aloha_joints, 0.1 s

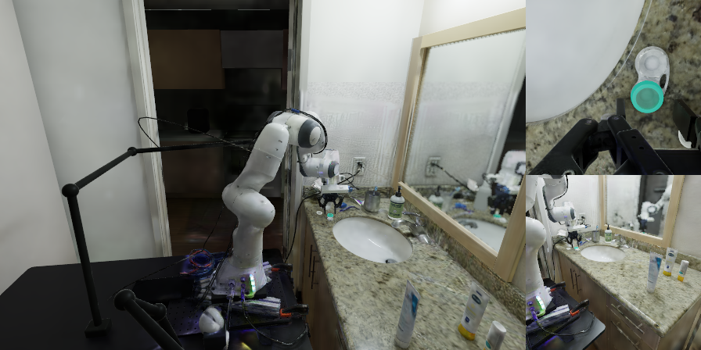R joints 26 28 15 -112 -16 139 -26, 479 389 30, 5 -6 -100, -97 24 -7, 50. Camera -60 -880 704, 13 94 -33, 99 -13 0
[0.448, 0.482, 0.266, -1.963, -0.288, 2.420, -0.453, 0.56]

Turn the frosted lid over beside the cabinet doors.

[0.535, 0.430, 0.241, -1.972, -0.445, 2.311, -0.453, 0.57]
